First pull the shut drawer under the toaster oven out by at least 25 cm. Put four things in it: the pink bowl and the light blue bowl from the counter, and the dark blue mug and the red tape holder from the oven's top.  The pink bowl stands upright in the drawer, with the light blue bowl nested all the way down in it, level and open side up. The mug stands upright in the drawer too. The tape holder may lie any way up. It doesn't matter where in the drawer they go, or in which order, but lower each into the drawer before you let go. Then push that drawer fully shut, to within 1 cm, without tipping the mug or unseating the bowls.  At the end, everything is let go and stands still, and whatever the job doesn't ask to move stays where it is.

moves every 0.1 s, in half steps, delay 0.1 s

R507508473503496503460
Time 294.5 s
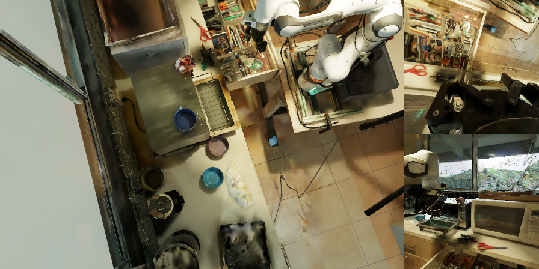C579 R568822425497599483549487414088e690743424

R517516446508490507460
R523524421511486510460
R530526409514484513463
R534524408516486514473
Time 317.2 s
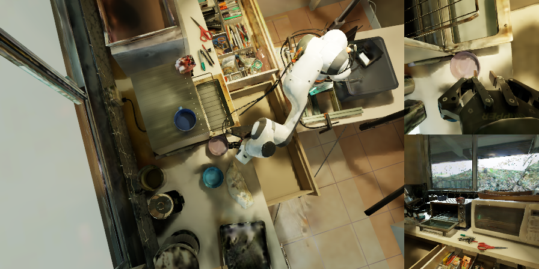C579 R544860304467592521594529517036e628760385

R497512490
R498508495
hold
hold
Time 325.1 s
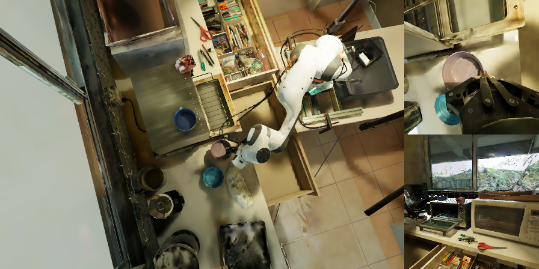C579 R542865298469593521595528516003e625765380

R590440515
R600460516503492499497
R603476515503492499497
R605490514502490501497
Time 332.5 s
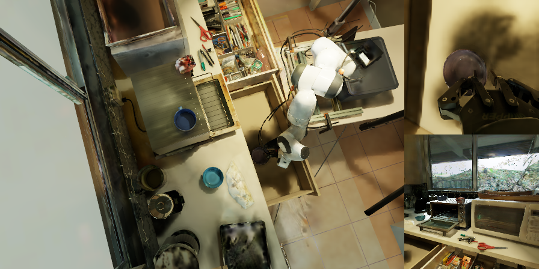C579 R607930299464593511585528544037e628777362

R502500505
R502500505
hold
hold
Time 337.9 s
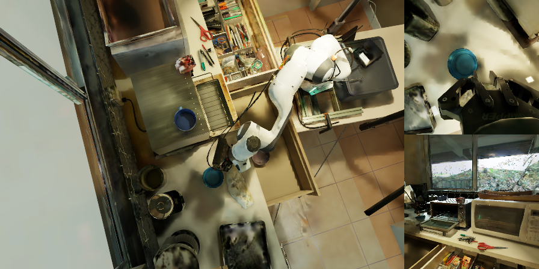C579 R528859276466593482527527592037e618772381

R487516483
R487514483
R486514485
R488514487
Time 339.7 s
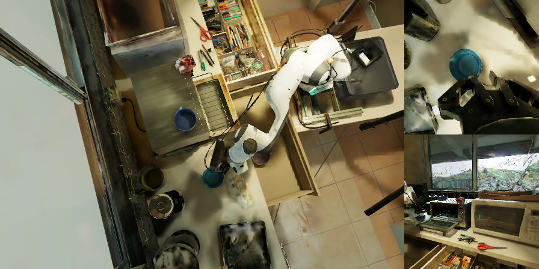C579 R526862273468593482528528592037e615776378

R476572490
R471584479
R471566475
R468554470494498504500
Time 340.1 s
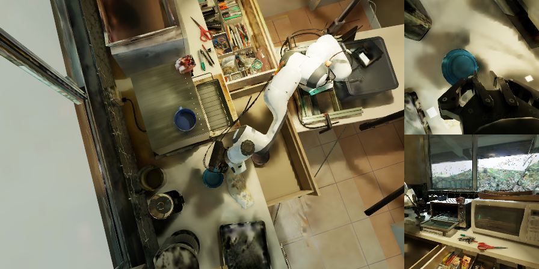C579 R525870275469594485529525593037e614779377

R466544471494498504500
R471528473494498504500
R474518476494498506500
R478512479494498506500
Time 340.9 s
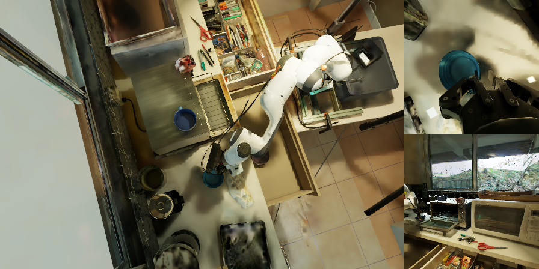C579 R522876272468593484528526593027e612784374

R489508490497500503478
R494506494497500501489
hold
hold
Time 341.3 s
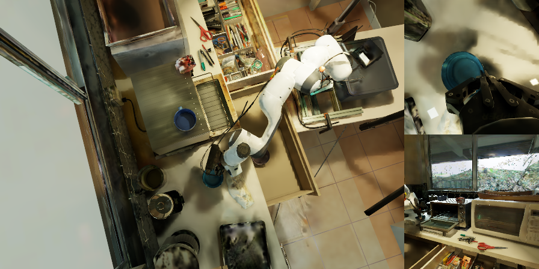C579 R520876271467593482527528592004e611786374

R504502501
R504502501
R504502501
R504502501
R504502501
R504486501
R504470501
R504452501
R503434503
R504440506
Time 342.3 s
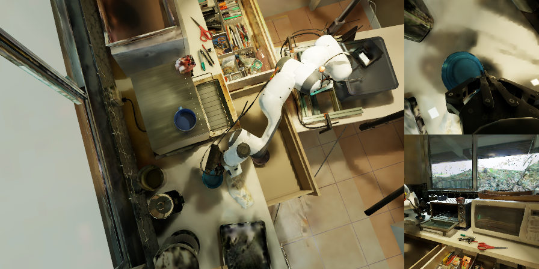C579 R519875270466592481527529592004e611786373

R507452509
R511466512
R511478512
R511482510
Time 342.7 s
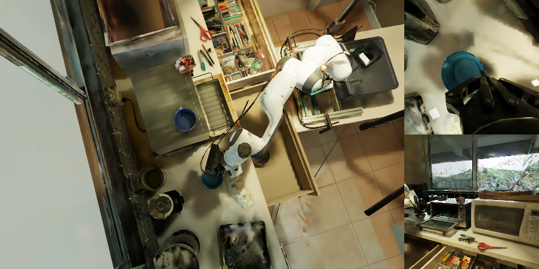C579 R519870269465592481527529592004e612785374

R511482510
R508486507
R506492506
R504498506
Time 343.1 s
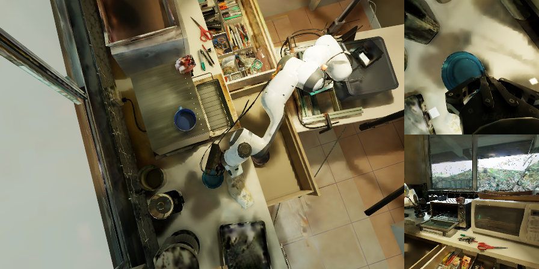C579 R520868270467593482527528592004e613784374

R502504505
R503506503
R503504503
hold
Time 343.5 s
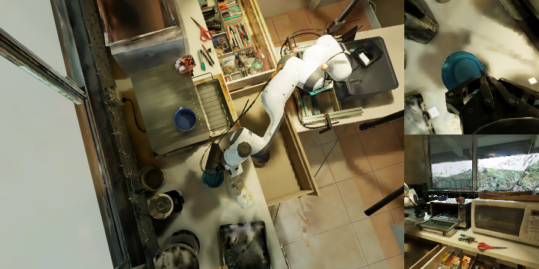C579 R520868271467593482527527592004e613783374

hold
R499496497
R499498497
hold
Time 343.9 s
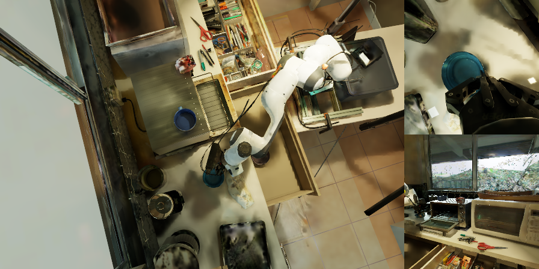C579 R521868271467593483527527592004e613783375

hold
hold
R497500497
R497500497
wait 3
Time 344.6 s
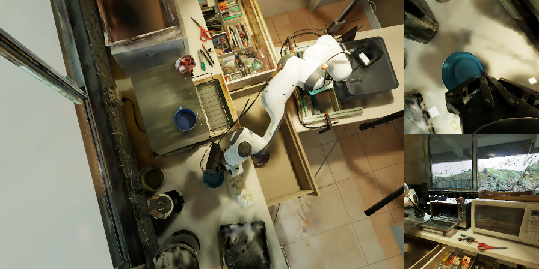C579 R520868271467593482527527592004e613782375

hold
R525490509
R550480515500504500497
R577476527500510500497
R595474537500514500497
R605478545500516500497
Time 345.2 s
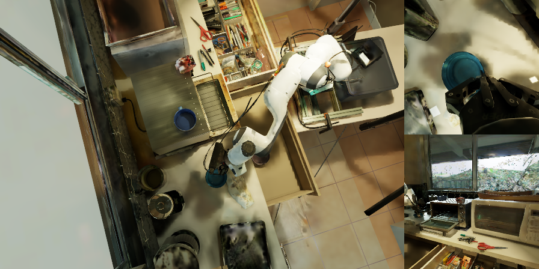C579 R526867271467593481528528592004e615778376

R582484544501514503497
R581488547501516503497
R580490549501518504497
R586492551501520504497
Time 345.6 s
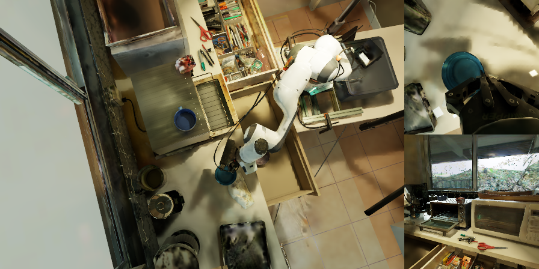C579 R539865275467593483535529589004e622768380

R567490545502516505497
R570486543502516507497
R573484540501518509497
R582484539501520509497
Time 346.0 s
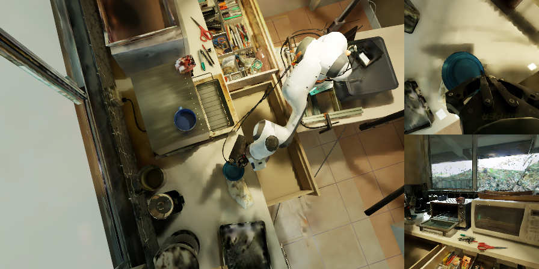C579 R551865280467593485542529586004e629761383

R567484532501516509497
R569482533501516509497
R570482535501518509497
R579482536499518508497
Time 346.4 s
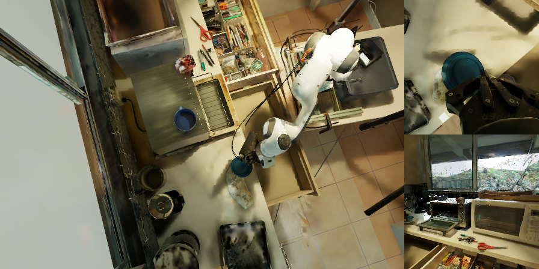C579 R563866284465593488549529582004e637755385

R562482528499514508497
R564480529499514510497
R568480530499516510497
R578480532499518510497
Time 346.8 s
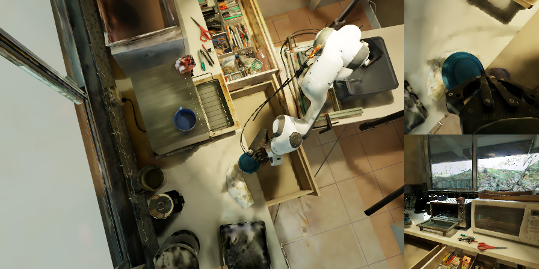C579 R574866289464593491556529578004e645750387

R562480522499514508497
R566478523499514510497
R569478526499516510497
R579480530499518508497
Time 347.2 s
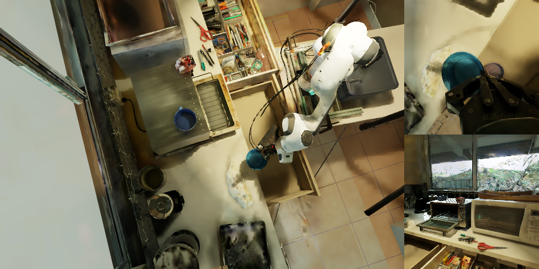C579 R585866293462592494562530573004e652747390

R564480522499514508497
R566488523499518508497
R568498524499522508497
R577510527499524508497
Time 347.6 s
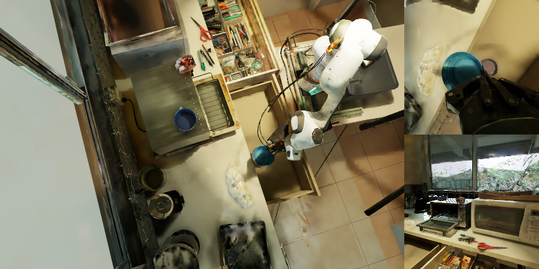C579 R596866297461592496567532567004e659745393

R559504519501518509497
R542522515501518509497
R526538509500522511497
R521560505500524511497
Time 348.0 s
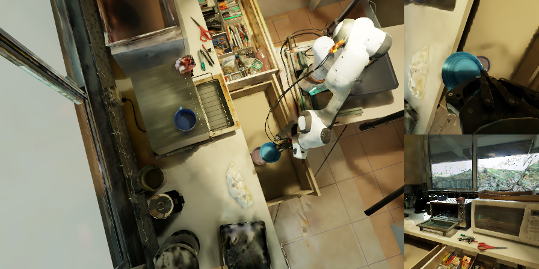C579 R606870301461592499573532560004e662744394

R517552495502518507497
R507562486502516505497
R495568477500514506497
R486580474500514506497
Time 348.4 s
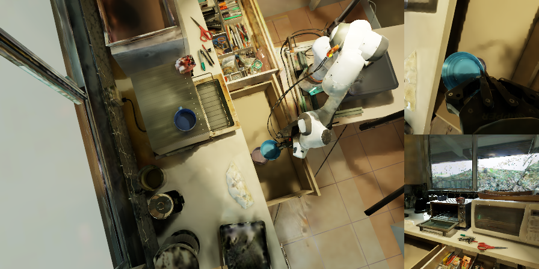C579 R610881305459591503579533551004e658746390

R482566468500512506497
R481572464501508504497
R480576461500504506497
R479586463500502506497
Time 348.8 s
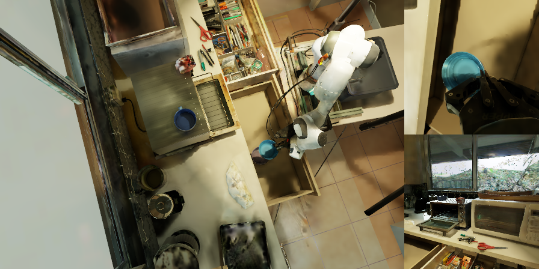C579 R610892306460591506582533547004e650750384

R481572464500502506497
R482576462500500506497
R482578460497500508497
R482580460497498508497
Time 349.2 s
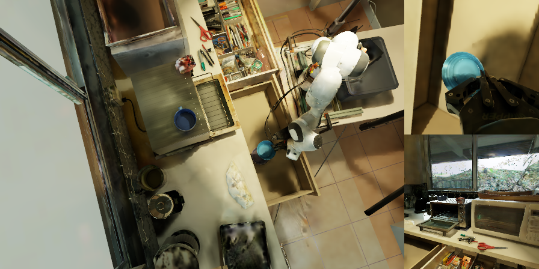C579 R610904306460591507583533546004e643755377

R482570460497498508497
R482562460496498505497
R480552459496498505497
R480544459495498507497
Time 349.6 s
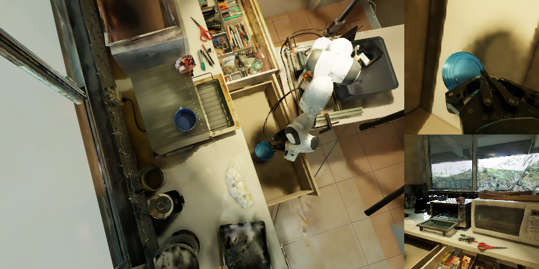C579 R610914306460591508583532546004e638761371

R480536461495498507497
R482524462495498507497
R482520462495498507497
R481518464495498507497
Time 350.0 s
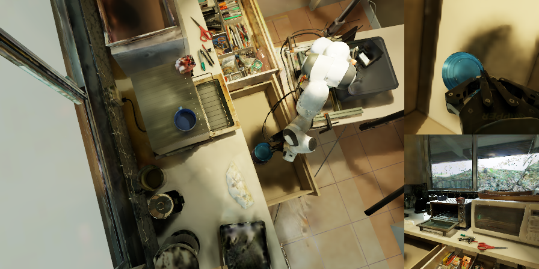C579 R610919306460591508583532546004e636765368

R481520464497496508497
R481524464497496508497
R483524464497496508497
R480520466495498509497
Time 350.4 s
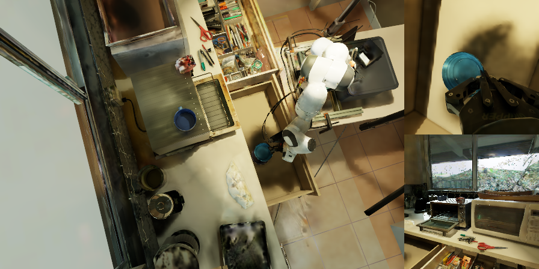C579 R610921306460591508583532546004e635766367

R482514466495498509497
R482510466495498507497
R482506466495498507497
R480504466495496507497
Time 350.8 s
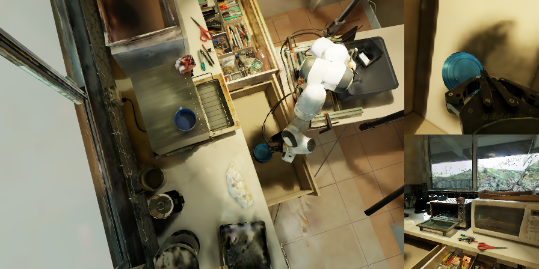C579 R610923306460591508583532546004e634768366

R482504468497496508497
R484504473498498506497
R491506482
R494504492
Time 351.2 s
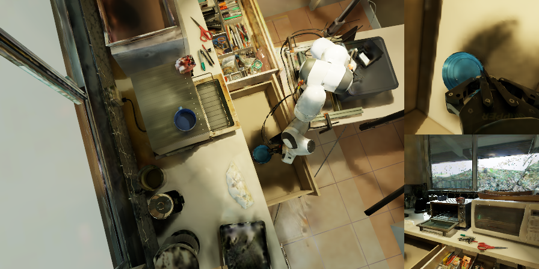C579 R609923303458591506582535546004e635769365

R496500499
R497498503
R496496505
R496496505
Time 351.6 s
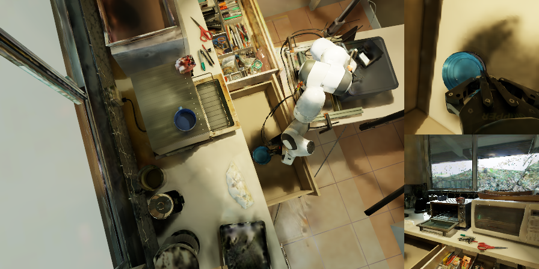C579 R608924301458590506582535546004e634770364

R498496506
R499496504
R499496502
R501496503
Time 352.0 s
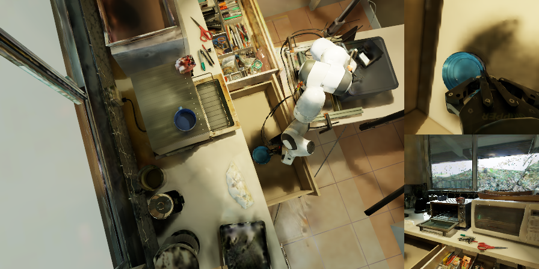C579 R608924301457590506581535546004e634770364

R501496503
R502496501
R502496501500500500533
R502496501500500500533
R502496501500500500529
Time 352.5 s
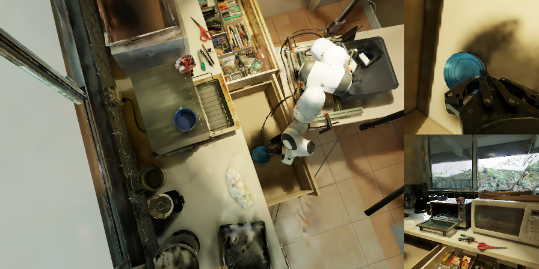C579 R608924301457590506581536546012e634770364

R502496501500500500519
R504498501500500500509
R503498503
R503498503
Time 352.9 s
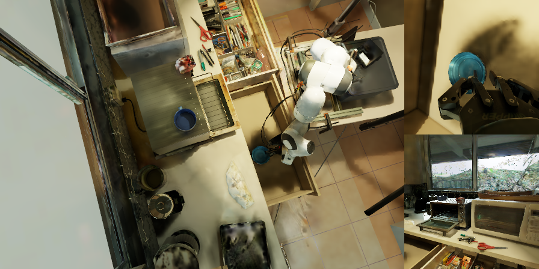C579 R608924301457590506581536546037e634770364

hold
hold
hold
hold
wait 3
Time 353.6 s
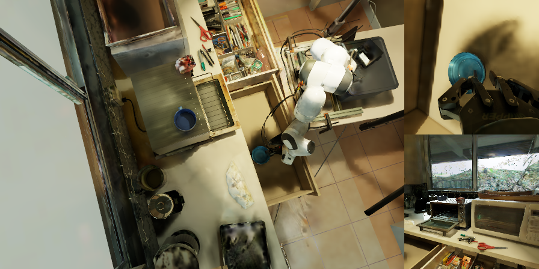C579 R608924302457590506581536546037e635769364

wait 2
R505472498
R511444498
R513400500
R509364503
R494342517506496500500
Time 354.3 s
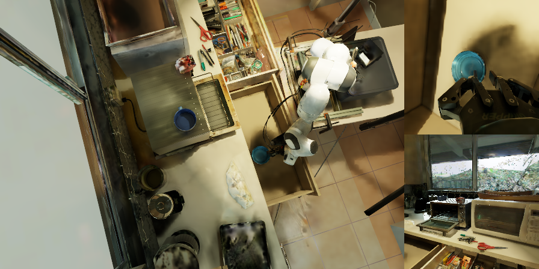C579 R609919300457590506582536545037e637766366

R481332529508492501500
R468336542512490502500
R462340548515490501500
R458344549515488501500
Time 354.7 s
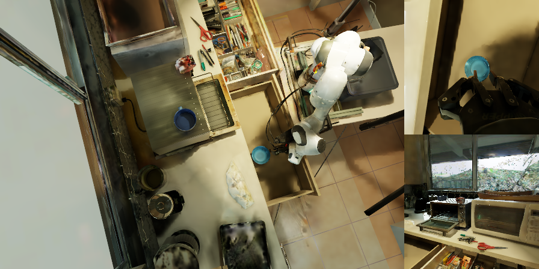C579 R607893302455589508580536547037e648752380

R459346545515488501500
R458348542515486501500
R460348541515486501500
R459350539513486500500
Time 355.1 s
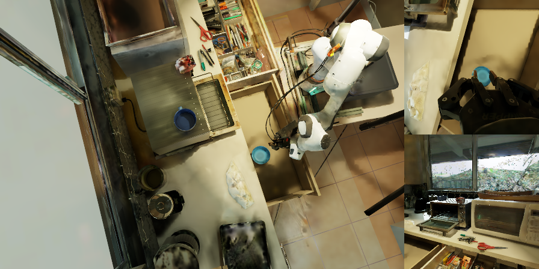C579 R600870308453587513578534553037e661744392

R458350536513488500500
R451352532513488498500
R444352527513486498500
R431356522513486498500
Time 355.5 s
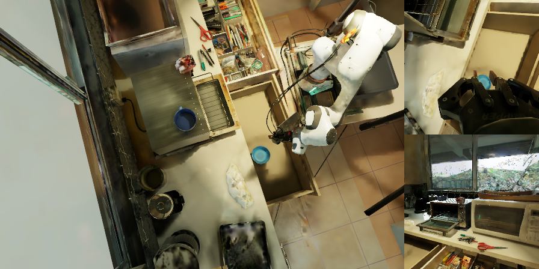C579 R594847315450585518574531559037e672741402

R421360521514486496500
R409370519514486496500
R401376516514486496500
R389388514515486495500
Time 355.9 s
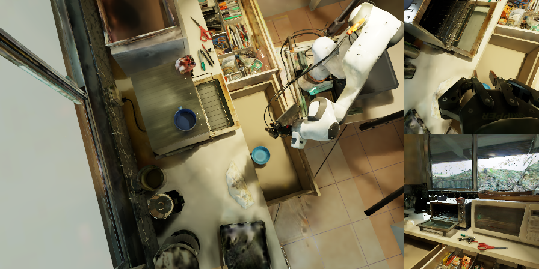C579 R586828320447582522571529565037e677741407

R377396512516486497500
R377416506514486496500
R380436498514486496500
R384452493514488496500
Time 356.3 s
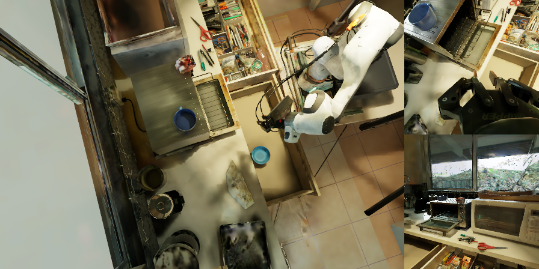C579 R570810326445579525567524570037e675741407

R407470488510490497500
R405476488510490497500
R398476490510490497500
R387472495511490498500
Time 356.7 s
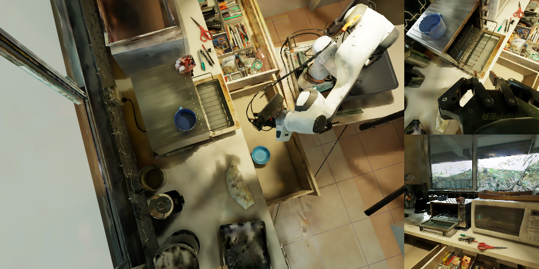C579 R560805327444578527565521573037e670741405

R401480493510492497500
R396484493509492499500
R391488491509490499500
R379488494511490500500
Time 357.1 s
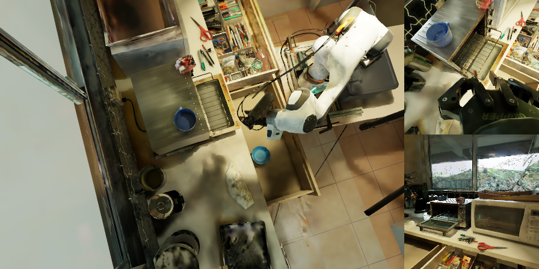C579 R548800329442576529563518576037e664742401

R395492491509490499500
R391496490510490497500
R387500490510490497500
R376500491509490499500
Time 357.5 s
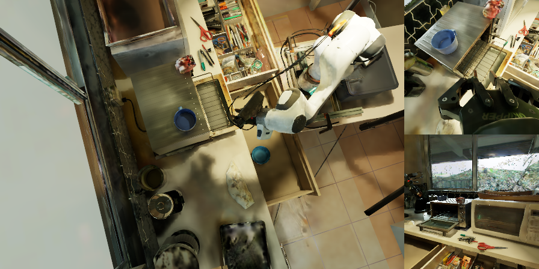C579 R537798330441574531560515578037e657744398

R393502492507492498500
R388506493507492498500
R382506491507490498500
R376506491508490501500
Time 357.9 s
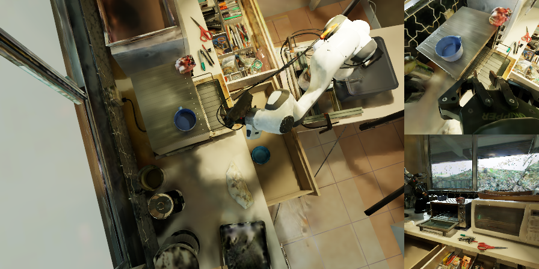C579 R525798331440573533559512580037e650746394

R389508491506492500500
R396512489506492500500
R405512488504492499500
R410510490504490499500
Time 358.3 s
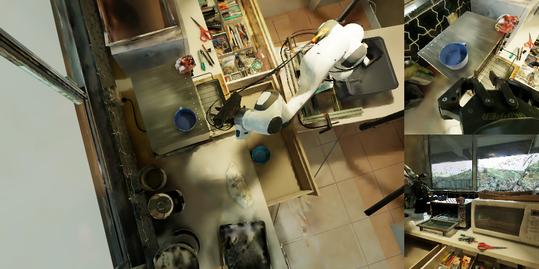C579 R514798332439572534557510581037e643750391

R419508491504492499500
R424508493504492499500
R433508491504492499500
R439510493504492499500
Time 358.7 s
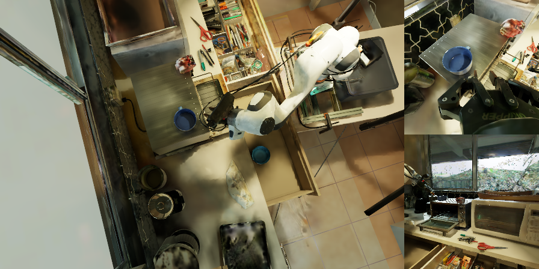C579 R508798332439571535556509582037e638753389

R443510495503494499500
R444510495503494499500
R444510495503494499500
R448510497503494499500
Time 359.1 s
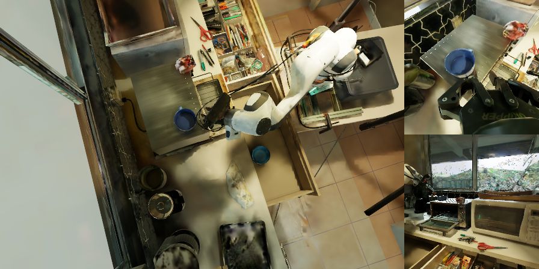C579 R504798332438571535555508583037e635755388

R455512497503494499500
R461512497
R465512496
R467510497
